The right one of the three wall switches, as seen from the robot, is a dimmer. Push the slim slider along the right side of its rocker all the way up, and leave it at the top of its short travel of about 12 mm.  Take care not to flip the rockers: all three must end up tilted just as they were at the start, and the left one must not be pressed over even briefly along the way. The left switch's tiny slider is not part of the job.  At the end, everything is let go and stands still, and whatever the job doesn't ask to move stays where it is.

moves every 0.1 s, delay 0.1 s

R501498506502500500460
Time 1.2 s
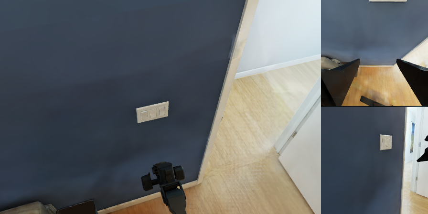C550 R503769384475564573595502531087

R502497511503500501460
R502496514504500502460
R502495514504500502460
R502495514504500501472
R502494515504500501486
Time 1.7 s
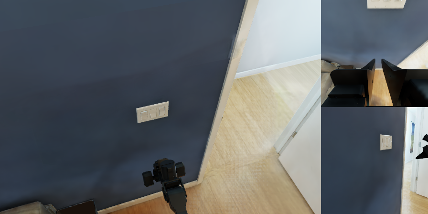C550 R504768389474560576595502531007

R501494515505500501500
R500496509503500501500
R501496508503500501500
R502496511503500501500
R502495514504500501500
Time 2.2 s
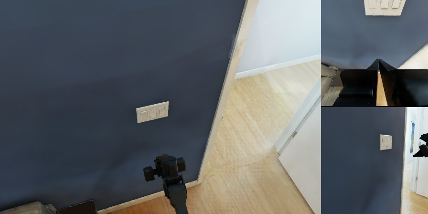C550 R505766395473555579595502531000

R502495514504500502500
R502495514505500502500
R502494514505500501500
R501494514504500501500
R502497509
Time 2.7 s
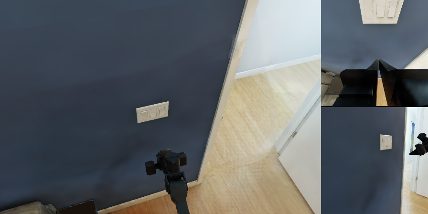C550 R506764403472548583595501531000

R502496510503500501500
R502495512504500501500
R502494514505500501500
R502495514504500502500
R502494514504500502500
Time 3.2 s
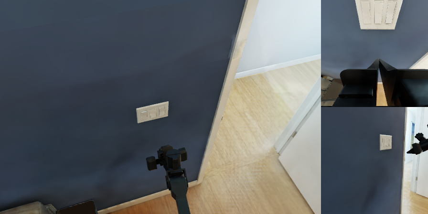C550 R507762408471542586595501531000

R502494514504500501500
R502494514505500501500
R501497509503500501500
R501496509503500501500
R502496512503500501500
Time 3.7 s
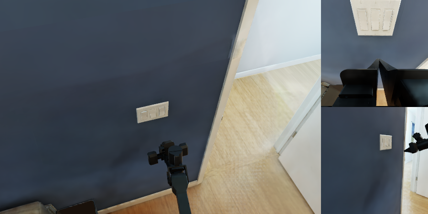C550 R508760415471536589595501531000

R502495514504499501500
R502493514505499502500
R502495514504500502500
R502494514504500501500
R502494514504500501500
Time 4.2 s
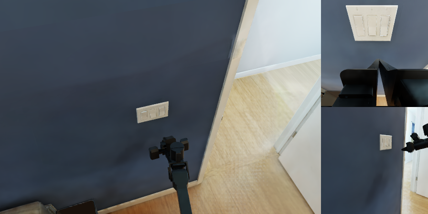C550 R509758422470530591595502531000

R501496509503500501500
R502496509503500501500
R501496512504500501500
R502495514504500502500
R502494514505500502500
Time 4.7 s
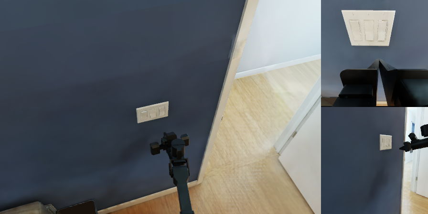C550 R509756427469524592595501531000

R502494514504500502500
R501495514504500501500
R501496513504500501500
R502496509503500501500
R501496508503500501500
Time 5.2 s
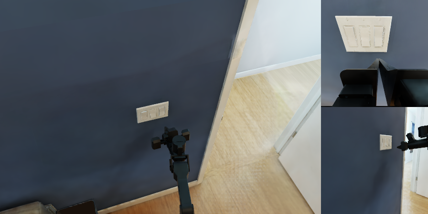C550 R510754435469516594595501531000

R501496508
R501497509503500501500
R501496508
R500497507502500501500
R501497506502500501500
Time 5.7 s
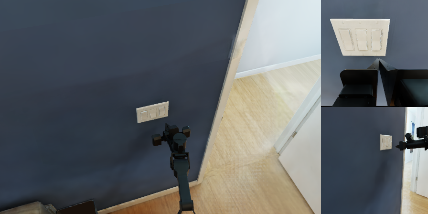C550 R511753439469512594595501531000

R500498506
R501498505502500500500
R501498504
R500498504502500500500
R500497505
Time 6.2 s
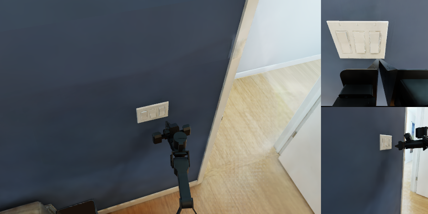C550 R511752441469509595595501531000

R500498505501500501500
R501498504
R500498504502499501500
R501498505
R501497504
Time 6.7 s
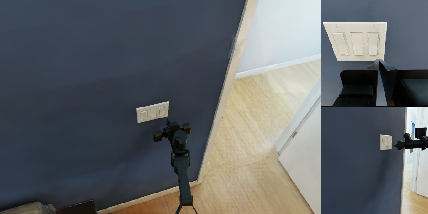C550 R512751444469507595595501531000

R500498504501500500500
R500499504
R500499502
hold
hold
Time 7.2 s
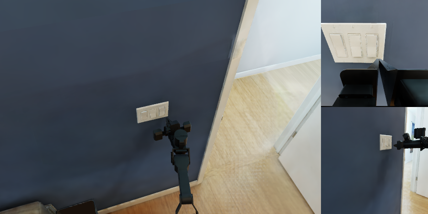C550 R512751446469506595595501531000

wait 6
R499501502
R499502503
R500502504
R499502503
R500502504
R499502504
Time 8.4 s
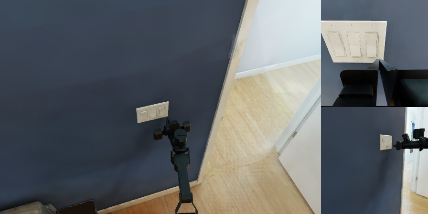C550 R512752447469506595595501531000

R499501504
R500502503
R500502503
R500502504
R500501504
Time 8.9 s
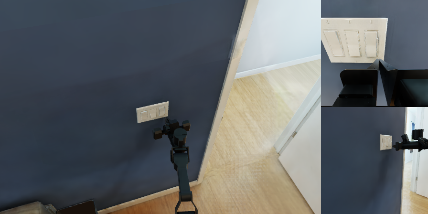C550 R511752448468506595595501532000

R500501503
R500501503
R499501504
R500503505
R500502503
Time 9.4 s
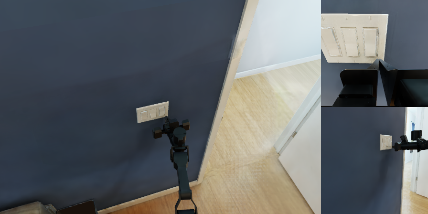C550 R511754450468506595595501532000

R500501502
R500501502
R499501502
R500502503
R500501503
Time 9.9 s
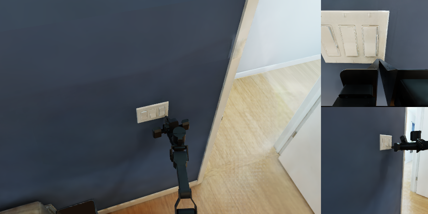C550 R511754452468506595595501532000

hold
R500500502
R499500502
R500500502
R499501502
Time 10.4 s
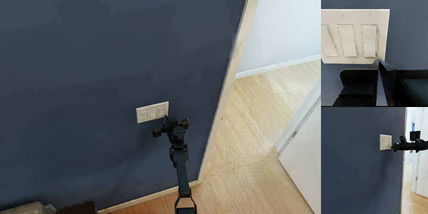C550 R511754452468506595595501532000

R500501502
R500501502
R500500502
R500500502
R500500500
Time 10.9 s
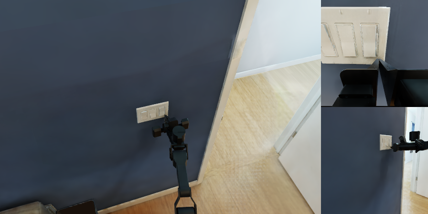C550 R510755453468506595595501532000

R500500500
R500501500
R500500499
R501501498
hold
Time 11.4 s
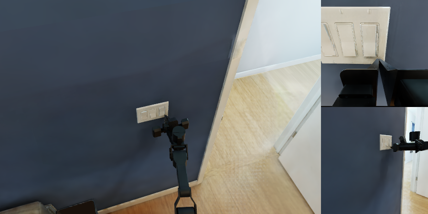C550 R510755453468506595595501532000

hold
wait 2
R499499500
R499496499
R500495499
R500494499
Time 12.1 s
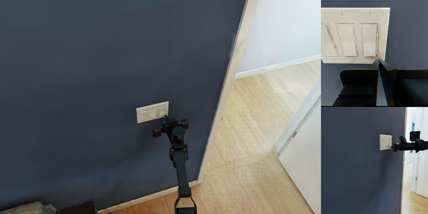C550 R511755452468506595595501532000

R500495500
R500496500
R500496500
R499497500
R500495500
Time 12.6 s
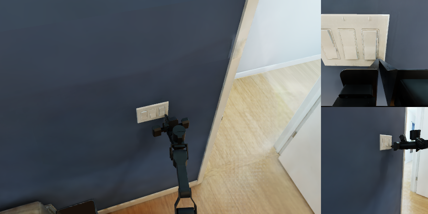C550 R511752452468506595595501532000

R500496500
R500495500
R500495500
R499496500
R500496500
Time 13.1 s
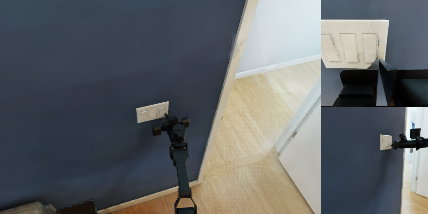C550 R510750452469506595595501531000

R500495500
R500495500
R500496500
R500495500
R499496500
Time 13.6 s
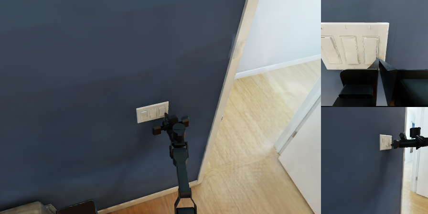C550 R510749452469507595595501531000

R501496500
R501497498
R502498496
R502499497
R501499496
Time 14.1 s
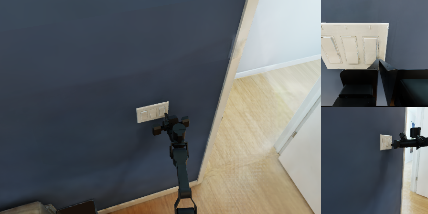C550 R511749452469506595595501531000

R501501496
R502501496
R501501496
R501502496
R501501497
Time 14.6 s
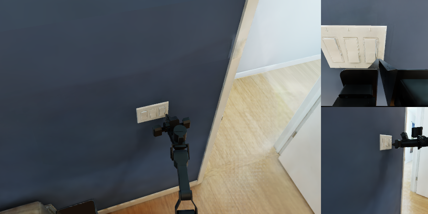C550 R512749450469506595595501531000

hold
hold
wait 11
R501500495500500500540
R502500489500500500540
R506501486499500500540
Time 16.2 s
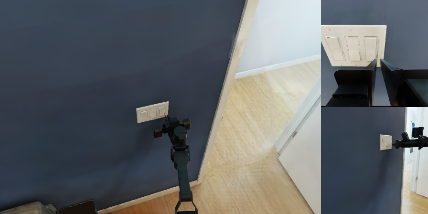C550 R512749448469506595595501531019

R505501486500500500540
R505500486500500500538
R502501491500500500527
R504499491500500500505
R505501489
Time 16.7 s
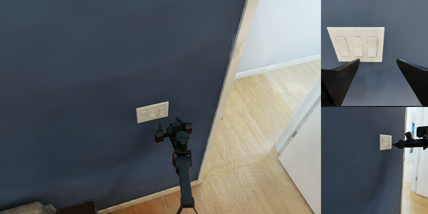C550 R514749442468506595595501532087

R505501488
R504501489
R503500490
R503500490
R502500493
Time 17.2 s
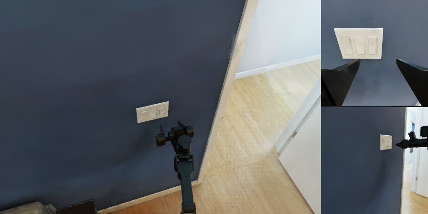C550 R515749437468506595595501532086

R503500494
R503499494
R502500493
R502500494
R502500495
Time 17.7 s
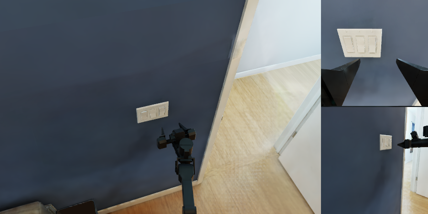C550 R517749433468506595595501532086

R502499495
R502500495
R502501496
R503499496
R502501496
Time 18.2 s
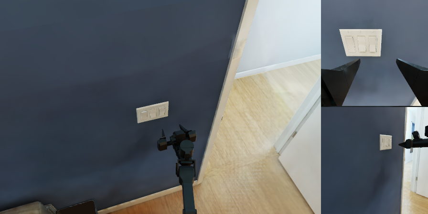C550 R517749431468506595595501532086

R502500495
R501500495
R501499495
R502500496
R502500496
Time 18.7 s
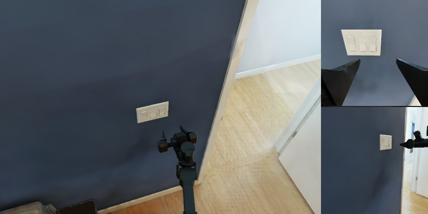C550 R518749428468506595595501532086

R501500498
hold
hold
hold
hold
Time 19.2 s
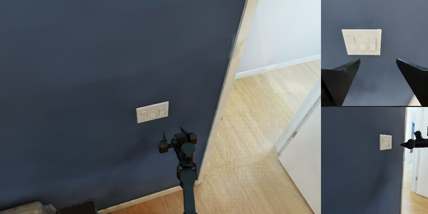C550 R518749428468506595595501532086

hold
hold
hold
hold
hold
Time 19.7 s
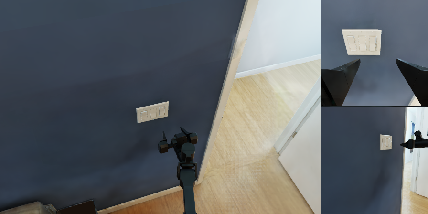C550 R518749428468506595595501532086

hold
hold
hold
hold
hold
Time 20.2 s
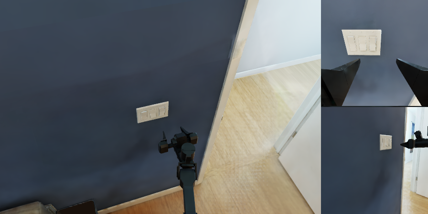C550 R518749428468506595595501532086

done
